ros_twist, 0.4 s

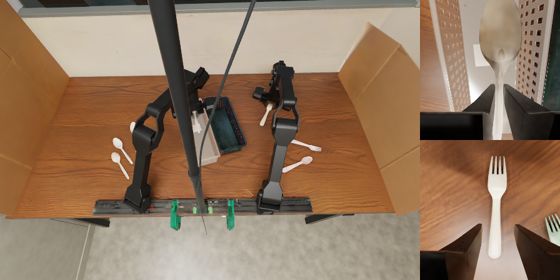R 478 -325 68, 9 -2 -100, -44 -90 -2, 33. L 379 42 126, 3 -2 -100, 23 -97 3, 7. Camera -171 -39 915, 48 1 -88, 1 -100 -1

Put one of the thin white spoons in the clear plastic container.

right_twist: {linear: {x: -0.003, y: 0.001, z: -0.038}, angular: {x: 0.01, y: 0.10, z: 0.00}}
right_gripper: {position: 0.032}
left_twist: {linear: {x: 0.003, y: -0.001, z: -0.051}, angular: {x: 0.02, y: 0.04, z: 0.00}}
left_gripper: {position: 0.000}
